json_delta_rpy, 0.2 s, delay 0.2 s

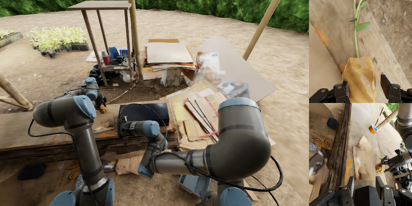R 389 209 232, 39 75 -53, 76 5 64, 45. L 734 457 36, 0 0 -100, 91 -41 0, 60. Camera -57 -26 904, 70 0 -71, -1 -100 -1

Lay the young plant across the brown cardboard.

{"left": {"position": {"x": -3.9, "y": 2.7, "z": 25.6}, "rotation": {"roll": 0.0, "pitch": 0.2, "yaw": 2.1}, "grip": 0.24}}
